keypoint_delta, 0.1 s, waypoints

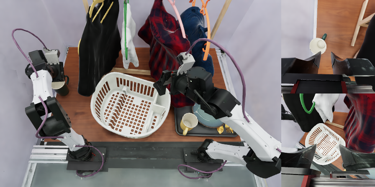R 106 602 389, -53 39 76, 85 28 45, 87. L -434 787 529, -9 79 61, 99 2 11, 36. Camera 965, 1 88 48, 100 -1 0

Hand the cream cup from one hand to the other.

R500500500 L501498531497529458488524454
